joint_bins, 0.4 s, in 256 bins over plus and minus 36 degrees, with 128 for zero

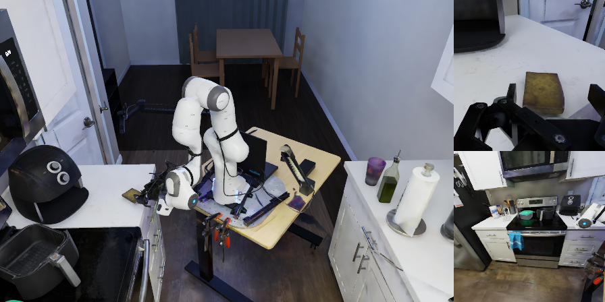R joints -9 6 1 -159 -96 109 -14, 323 -275 73, 4 -96 -27, -100 -4 0, 88. Camera 1107 802 1160, -67 -48 -56, -58 81 0

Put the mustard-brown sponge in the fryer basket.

120 153 126 143 123 128 139 254
